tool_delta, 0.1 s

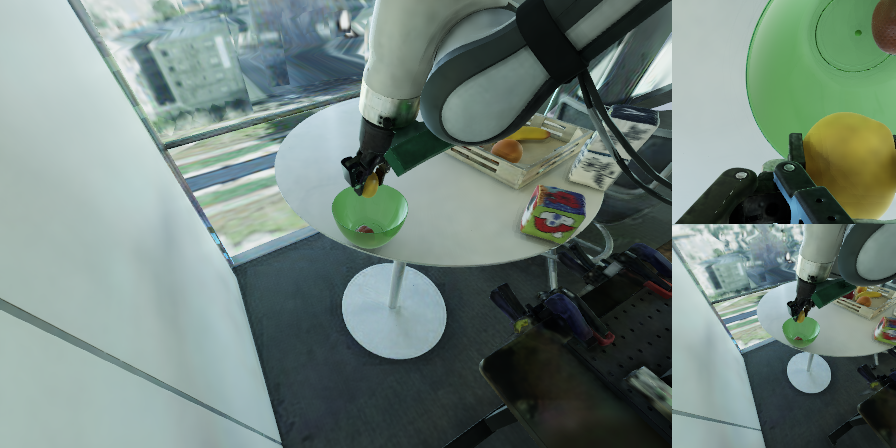R 40 338 438, -14 97 21, -83 0 -56, 49. Camera 448, -6 71 70, 100 8 0

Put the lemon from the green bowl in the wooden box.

R505458464499503510460
